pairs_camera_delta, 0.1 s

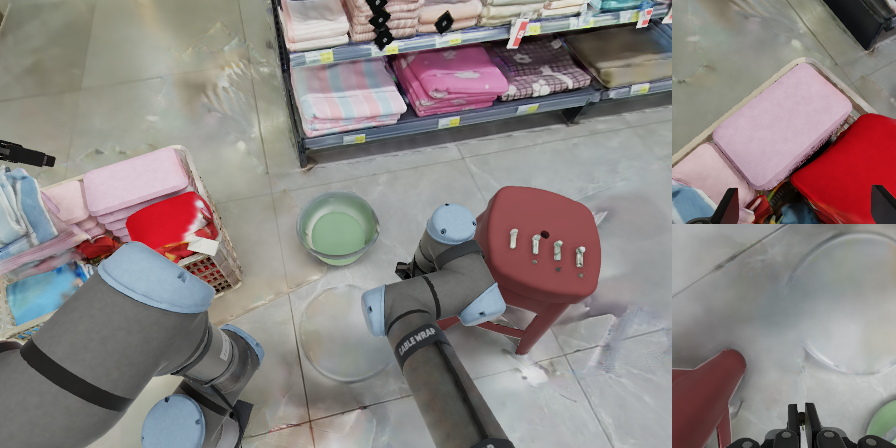R 198 152 875, 1 50 87, -95 -26 16, 8. L -606 -134 728, 14 3 99, 96 24 -14, 87. Camera 1171, 0 -49 -87

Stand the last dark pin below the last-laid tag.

R: position x=+58 y=-33 z=-38 rotation rx=+0.2 ry=+0.0 rz=+0.0 grip=-8 | L: position x=+0 y=+0 z=+0 grip=+1
